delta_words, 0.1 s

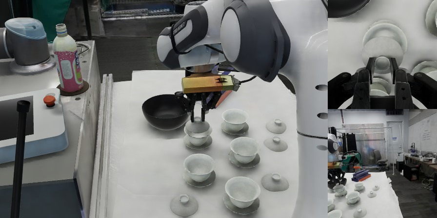R 79 617 886, 0 100 -2, 100 0 10, 25. Camera 732, -2 55 83, 100 4 0

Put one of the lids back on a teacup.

R right 3 down 15 away 11 tipaway 1 close 25
